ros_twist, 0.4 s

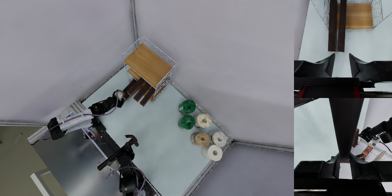R 137 -11 241, 8 67 -74, 9 74 67, 29. L 303 301 127, 82 14 -55, 16 -99 -1, 47. Camera 295 -15 1124, 16 19 -97, 77 -64 0

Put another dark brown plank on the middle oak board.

right_twist: {linear: {x: 0.000, y: 0.000, z: 0.000}, angular: {x: 0.00, y: 0.00, z: 0.00}}
right_gripper: {position: 0.000}
left_twist: {linear: {x: 0.028, y: 0.010, z: -0.083}, angular: {x: 0.02, y: 0.10, z: 0.01}}
left_gripper: {position: 0.047}
